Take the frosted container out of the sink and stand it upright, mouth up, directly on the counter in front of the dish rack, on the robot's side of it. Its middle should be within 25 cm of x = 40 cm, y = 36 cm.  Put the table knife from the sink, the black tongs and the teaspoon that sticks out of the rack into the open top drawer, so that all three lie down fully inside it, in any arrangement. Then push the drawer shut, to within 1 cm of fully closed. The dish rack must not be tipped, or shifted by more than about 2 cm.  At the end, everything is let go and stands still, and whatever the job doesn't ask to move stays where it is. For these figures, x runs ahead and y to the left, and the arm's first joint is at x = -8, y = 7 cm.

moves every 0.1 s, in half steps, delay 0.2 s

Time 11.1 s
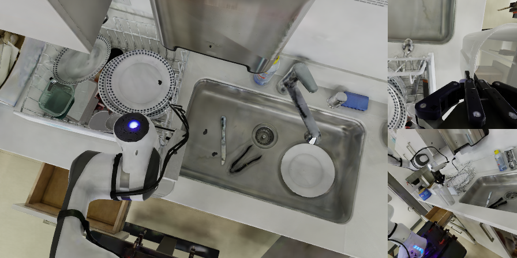C578 R461719268499599485476485404005e458600170

R345470609517512499496
R343472615517512499496
R340476618517512502496
R337480621516514503496
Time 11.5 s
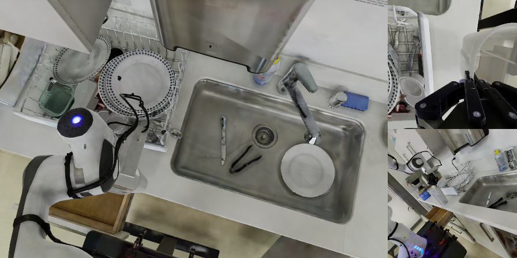C578 R436717271501599486476486404005e455601173

R336482623516514503496
R344488627516514503496
R349496629515514505496
R372504627513516503496
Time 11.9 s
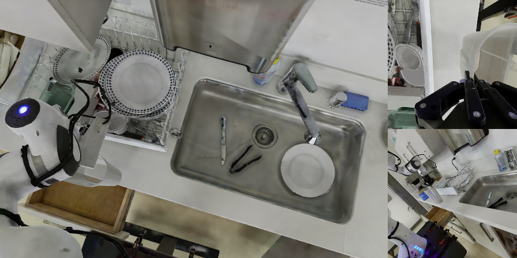C578 R411717277502599487477488404005e453605183

R392510626513516503496
R421510619513516503496
R442506611515516505496
R466498598515516505496
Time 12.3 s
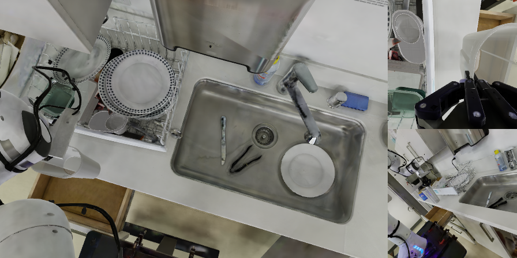C578 R392719284502599487477488403005e450613195

R484490586516516503496
R493484579516516500496
R497482574516516500496
R495482570516514500496
